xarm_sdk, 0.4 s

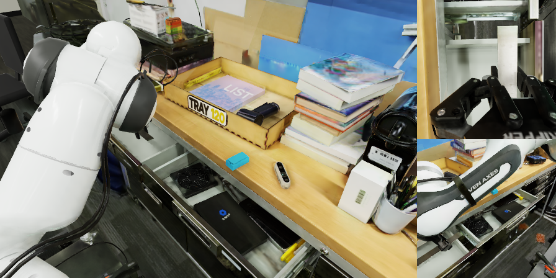R 458 465 -31, -1 -35 -94, -100 3 0, 27. Camera 85 -325 573, 53 60 -60, 75 -66 0
arm.set_servo_cartesian([457.9, 465.5, -30.7, -179.9, -20.4, -91.6])
arm.set_gripper_position(270)

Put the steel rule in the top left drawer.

arm.set_servo_cartesian([471.8, 492.0, -107.4, -179.2, -21.0, -93.4])
arm.set_gripper_position(0)
